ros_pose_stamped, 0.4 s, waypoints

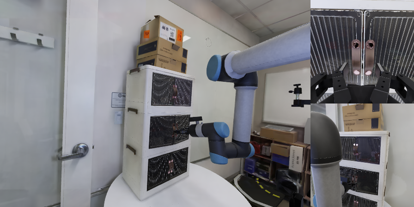R 715 2 420, 96 10 -26, 10 -99 0, 53. Camera 92 558 623, 86 -50 -3, -50 -86 5
pose: {position: {x: 0.7153, y: 0.0018, z: 0.4199}, orientation: {x: -0.793, y: -0.042, z: -0.607, w: 0.031}}
gripper: {position: 0.0533}

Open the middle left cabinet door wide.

pose: {position: {x: 0.7149, y: 0.0084, z: 0.4209}, orientation: {x: -0.793, y: -0.033, z: -0.607, w: 0.023}}
